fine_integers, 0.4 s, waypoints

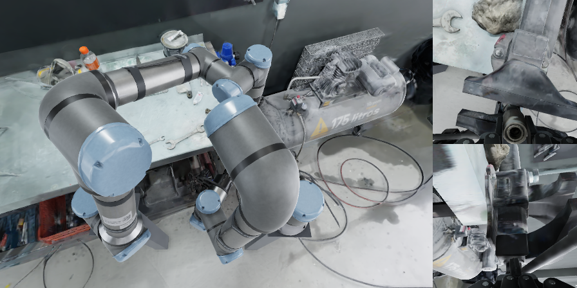R 226 -143 44, 87 -48 -9, 4 -12 99, 0. L 336 -165 171, 0 0 -100, 54 -84 0, 26. Camera -200 -42 957, 47 -1 -88, 0 -100 2
22573,-14266,4386,15314,8244,8639,0,33627,-16509,17134,-30096,-8909,4,2615

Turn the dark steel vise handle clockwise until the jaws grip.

25866,-23082,8869,13823,8343,8181,4,33633,-16467,17068,-30087,-8919,19,1
